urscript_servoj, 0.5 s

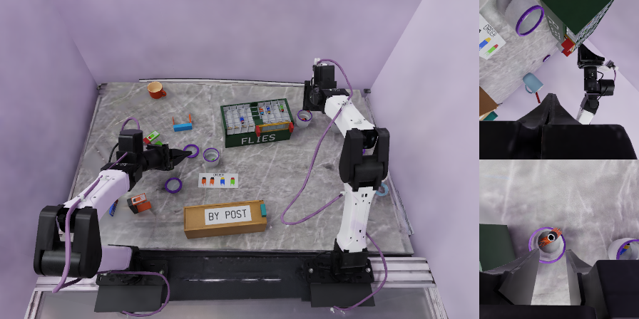R joints 4 125 103 -23 7 4, 568 -278 116, 70 -6 -71, -5 -100 3, 33. L joints -4 77 38 -3 33 -98, 332 158 161, 59 -59 -55, 71 6 70, 0. Camera -164 16 965, 51 -3 -86, -1 -100 2
servoj([0.0722, 2.1829, 1.7945, -0.4088, 0.1170, 0.0698]) # right
rq_move(158) # right
servoj([-0.0740, 1.3398, 0.6717, -0.0479, 0.5721, -1.7067]) # left
rq_move(255) # left

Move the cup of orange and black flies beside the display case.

servoj([0.0923, 2.2834, 1.8207, -0.3346, 0.1323, -0.2529]) # right
rq_move(162) # right
